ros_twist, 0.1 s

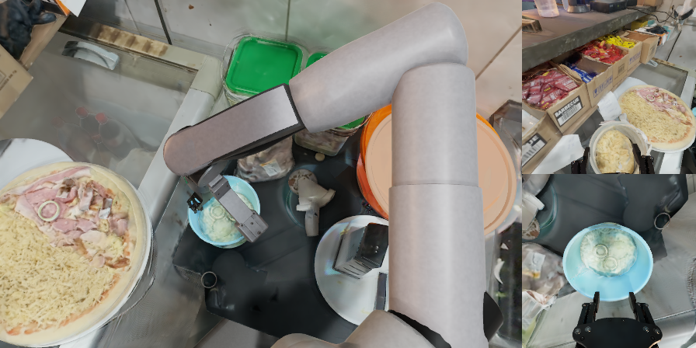R 382 -170 163, 13 0 -99, -3 100 -1, 48. L 365 421 451, 74 -33 -59, -40 -92 1, 70. Camera 123 -92 885, 29 -25 -92, -67 -74 0

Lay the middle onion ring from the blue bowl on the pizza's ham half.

right_twist: {linear: {x: -0.002, y: -0.026, z: -0.061}, angular: {x: -0.03, y: -0.05, z: 0.02}}
right_gripper: {position: 0.049}
left_twist: {linear: {x: 0.000, y: 0.000, z: 0.000}, angular: {x: 0.00, y: 0.00, z: 0.00}}
left_gripper: {position: 0.070}
